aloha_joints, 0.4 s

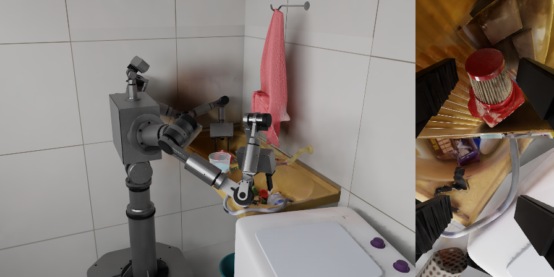R joints 124 -46 -65 -113 67 136 1, 350 -452 115, 25 3 -97, 57 -81 12, 72. L joints 18 90 -128 -42 -5 114 -70, 522 323 -44, -15 -40 -90, 89 -46 6, 68. Camera -333 -1597 795, 35 87 -34, 93 -37 0
[0.319, 1.576, -2.240, -0.729, -0.091, 1.982, -1.214, 0.94, 2.170, -0.798, -1.142, -1.973, 1.165, 2.376, 0.012, 1.00]

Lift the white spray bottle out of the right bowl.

[0.258, 1.580, -2.225, -0.864, -0.100, 2.148, -1.245, 0.94, 2.253, -0.828, -1.236, -1.989, 1.142, 2.314, -0.057, 1.00]
